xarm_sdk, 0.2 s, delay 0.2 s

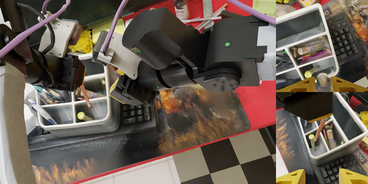R 214 134 274, 47 71 -53, 84 -53 3, 29. L 277 227 259, 41 -19 -89, -51 -86 -5, 11. Camera -110 45 735, 53 11 -84, -21 -94 -26
right.set_servo_cartesian([213.9, 133.7, 274.4, 176.7, -57.7, 60.5])
right.set_gripper_position(263)
left.set_servo_cartesian([277.3, 226.5, 258.9, -176.8, -26.5, -31.9])
left.set_gripper_position(98)

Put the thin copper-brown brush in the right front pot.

right.set_servo_cartesian([213.9, 133.7, 274.5, 176.7, -57.8, 60.5])
right.set_gripper_position(257)
left.set_servo_cartesian([277.7, 225.9, 251.7, -177.3, -26.1, -31.7])
left.set_gripper_position(0)
